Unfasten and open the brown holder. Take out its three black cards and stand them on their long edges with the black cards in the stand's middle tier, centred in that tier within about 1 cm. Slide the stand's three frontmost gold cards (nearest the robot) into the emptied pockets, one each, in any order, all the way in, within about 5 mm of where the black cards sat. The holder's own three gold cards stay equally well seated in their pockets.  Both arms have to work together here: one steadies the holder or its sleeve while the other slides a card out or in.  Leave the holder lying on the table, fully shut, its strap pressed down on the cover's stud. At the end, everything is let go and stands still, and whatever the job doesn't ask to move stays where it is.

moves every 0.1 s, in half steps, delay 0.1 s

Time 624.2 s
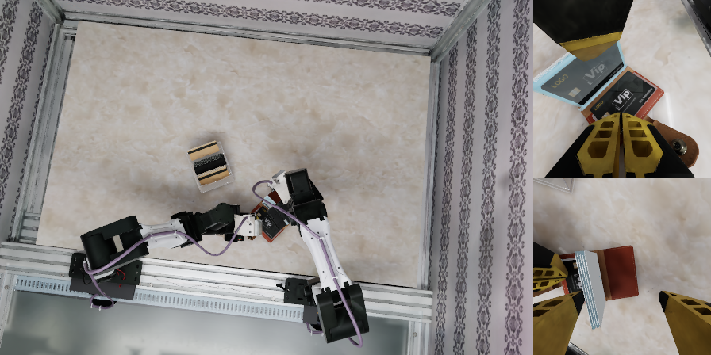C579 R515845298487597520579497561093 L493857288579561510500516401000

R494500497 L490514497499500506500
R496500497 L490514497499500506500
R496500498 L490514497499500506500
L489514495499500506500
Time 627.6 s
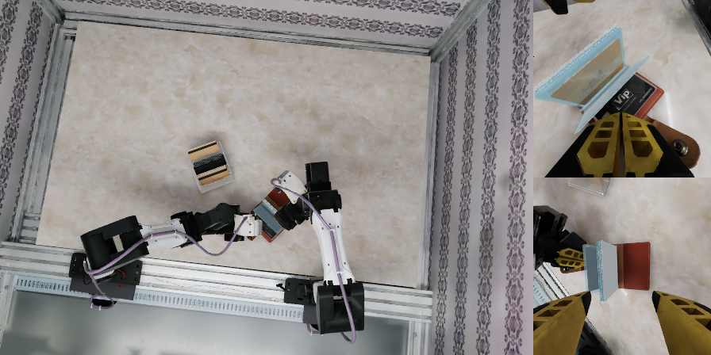C579 R516839294467594504569522569075 L493857288579561510500516401000

R489506479487494510494 L489512495
R492506485489496507494 L489512495
R492506487489498507494 L490514497
R494508487489500505494 L490514497
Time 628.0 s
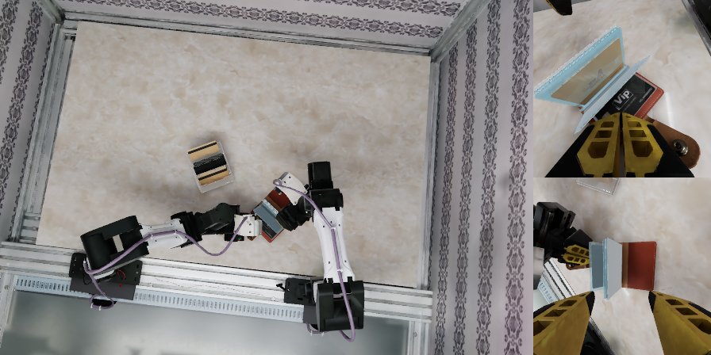C579 R515839293464593501566525571066 L493857288579561510500516401000

R497508488491500505494 L490512497
R497504490494500503494 L490512497
R499504494496500502494 L490512497
R500502496498500500494 L490512497
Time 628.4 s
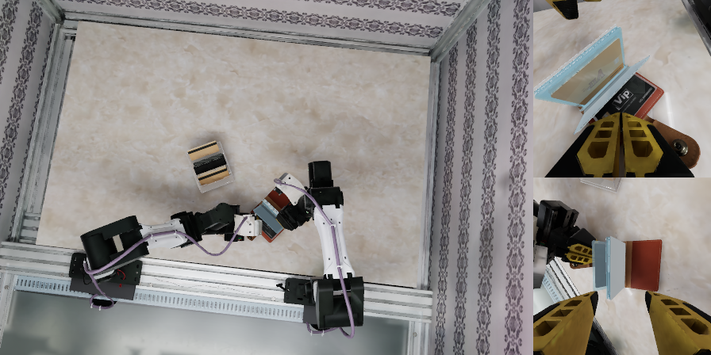C579 R515839292462592497565529570057 L493857288579561510500516401000

R500504496498500500494 L489514495
R500502498498500500494 L489512495
R500502498498500500494 L490512497
R502502498500500498494 L490512497
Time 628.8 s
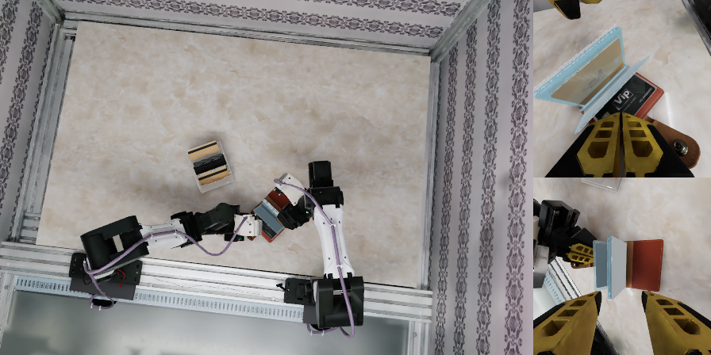C579 R515839292461592496565530570049 L493857288579561510500516401000

R502502500500500500494 L490512497
R502500500500500500495 L489512495
L489512495
L490512497
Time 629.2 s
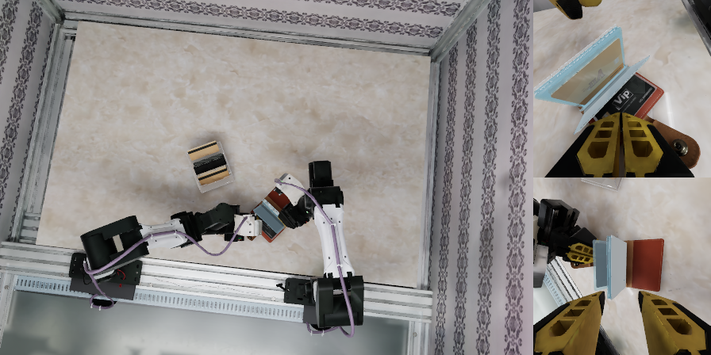C579 R515840291461592496565530569041 L493857288579561510500516401000

L490512497
L490512497
R502502500506486501514 L490514497
R506504499513472505514 L490512497
R508506499517460506508 L490512497
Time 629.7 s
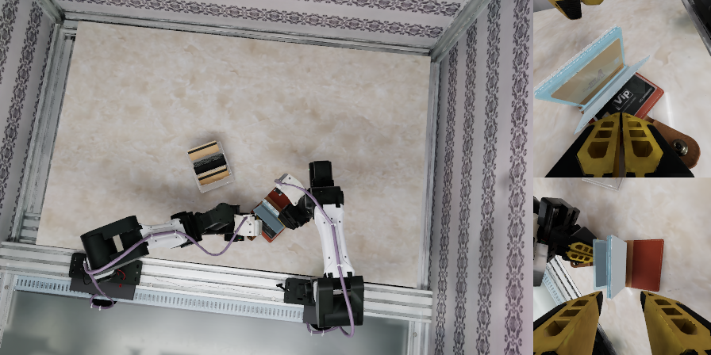C579 R515839292461592496563529572050 L493857288579561510500516401000

R508508497519452508500 L490514497
R505508493519448508500 L489512495
R505508493521446510500 L489512495
R505506493521444510500 L490512497
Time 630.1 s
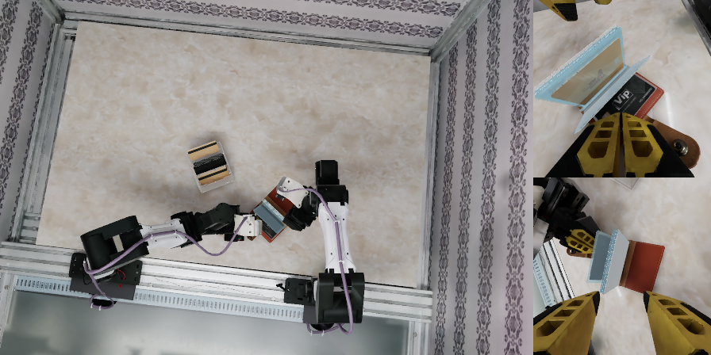C579 R518841292459591497546524586054 L493857288579561510500516401000

R505508493521444510500 L490512497
R503506492521444510500 L490512497
R503504494522444512500 L490512497
R503502496522444512500 L489512495
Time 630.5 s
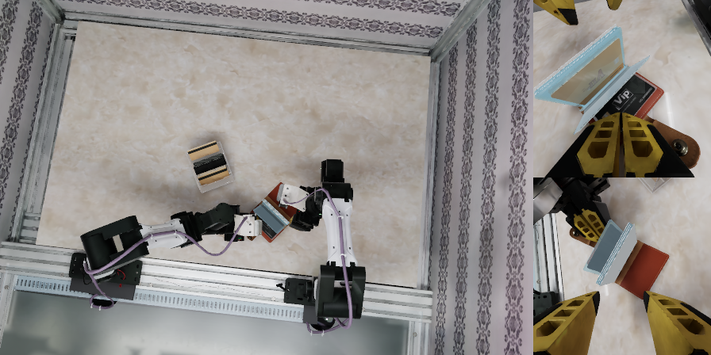C579 R520842291457590495521515597054 L493857288579561510500516401000

R505502495522446512500 L489512495
R506498497524446511500 L490512497
R506498497524446511500 L490512497
R495508495515458508500 L490512497
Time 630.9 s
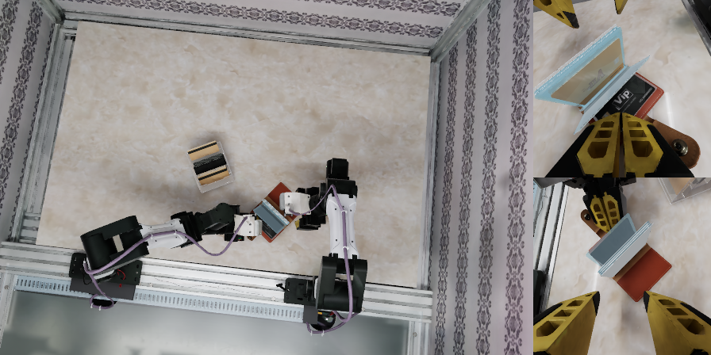C579 R522844291454589493495505600054 L493857288579561510500516401000

R485522490509472507500 L489512495
R478532487504484503500 L490512497
R474542485502492504500 L490512497
R473546489502494502500 L490512497
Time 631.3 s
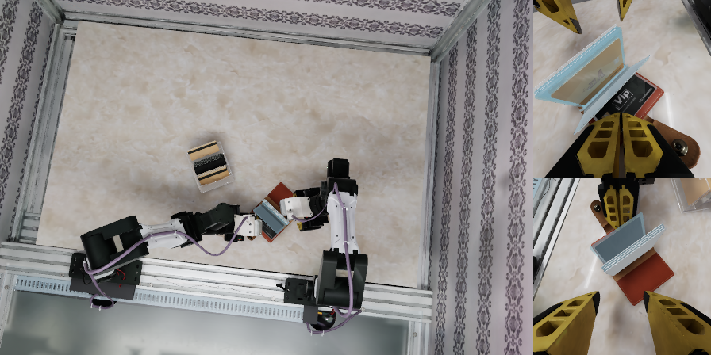C579 R521846290453588491482500598054 L493857288579561510500516401000

R475542497 L490512497
R478536501 L490512497
R482526502 L489512495
R484522500 L489512495
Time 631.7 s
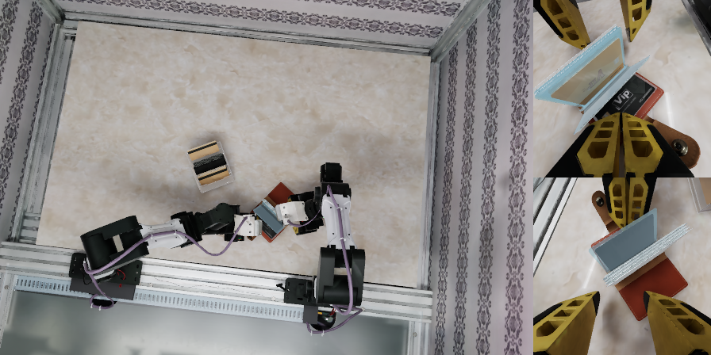C579 R519852289453588491479499598054 L493857288579561510500516401000

R484522500 L490512497
R483524496 L490512497
R483526494 L490512497
R483526494 L490512497
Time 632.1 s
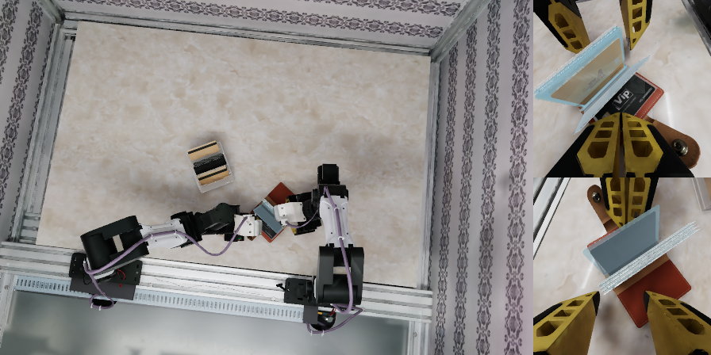C579 R518854289453588491479498598054 L493857288579561510500516401000

R485520496 L489512495
R488514497 L489512495
R490510499 L490512497
R490510497 L490512497
